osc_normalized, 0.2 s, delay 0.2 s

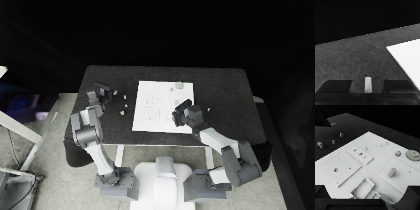R 341 -76 81, 68 55 -48, 63 -77 1, 49. L 491 325 61, 86 -29 -42, -34 -94 -3, 12. Camera -122 18 969, 52 2 -85, 3 -100 -1

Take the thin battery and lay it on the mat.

[-0.056, -0.026, -0.036, 0.009, 0.004, -0.213, -0.35, -0.002, -0.002, -0.032, 0.002, -0.006, -0.001, 1.00]
